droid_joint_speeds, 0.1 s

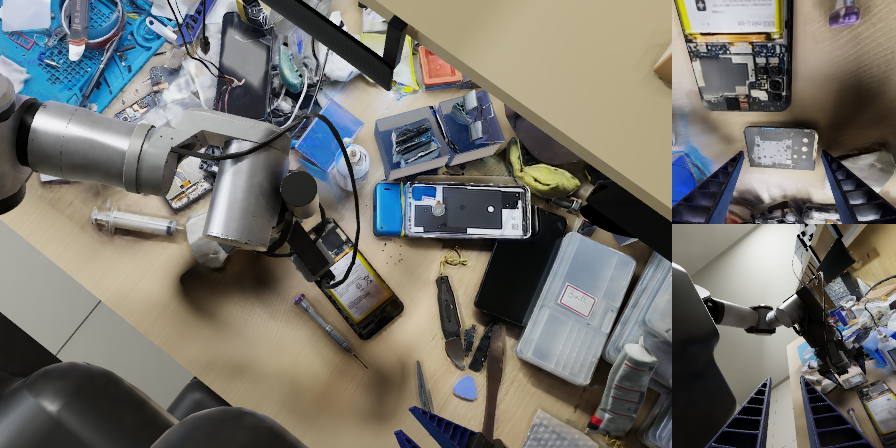R joints 16 -19 -10 -106 -123 95 -152, 185 -92 236, 15 96 23, 83 0 -55, 31. L joints -38 52 -54 -115 48 86 128, 285 194 14, 3 0 -100, -98 22 -3, 79. Camera 191 9 987, 14 11 -98, 61 -79 0

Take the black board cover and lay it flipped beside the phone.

[0.00, 0.00, 0.00, 0.00, 0.00, 0.00, 0.00, 0.69, -0.03, 0.06, 0.06, -0.16, 0.09, 0.13, -0.06, 0.23]
